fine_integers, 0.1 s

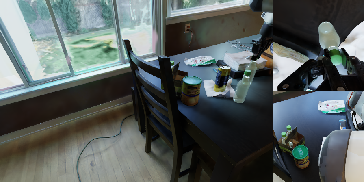R 512 -460 170, 15 1 -99, -5 100 1, 25. Camera 98 393 491, 78 -33 -54, -43 -90 -9
51168,-45974,17023,-807,29936,152,2522

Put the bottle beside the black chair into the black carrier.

50604,-45807,25342,-657,30020,133,0
